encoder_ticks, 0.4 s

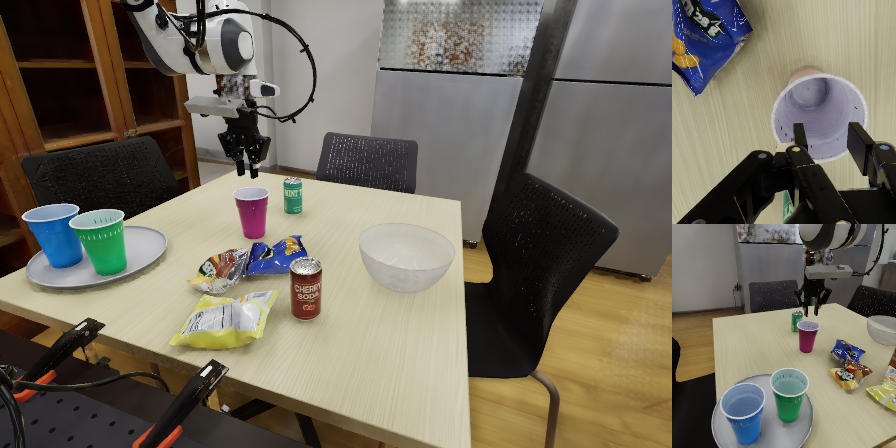R joints 8 36 2 -98 -5 135 19, 671 110 176, 2 -3 -100, 14 99 -3, 35. Camera -8 -325 420, 86 26 -43, 31 -95 4
2136,2456,2073,935,1992,3583,2263,35

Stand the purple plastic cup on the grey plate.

2120,2505,2087,970,2011,3582,2237,36
